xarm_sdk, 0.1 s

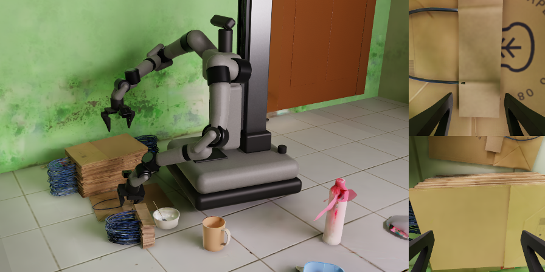R 464 -170 293, 0 1 -100, 98 22 0, 89. L 483 48 25, 16 -37 -92, -99 -5 -15, 53. Base. Camera 744 1681 921, -33 -88 -34, -94 35 0
right.set_servo_cartesian([464.5, -170.0, 292.7, -180.0, -0.4, 102.4])
right.set_gripper_position(841)
left.set_servo_cartesian([482.7, 48.0, 25.1, -170.6, -21.7, -90.4])
left.set_gripper_position(505)
base.move(0.0, 0.0, 0.0)

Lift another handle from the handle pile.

right.set_servo_cartesian([464.5, -170.0, 292.8, -180.0, -0.4, 102.3])
left.set_servo_cartesian([483.8, 45.6, 49.9, -170.1, -22.1, -90.3])
left.set_gripper_position(504)
base.move(0.0, 0.1, 0.0)
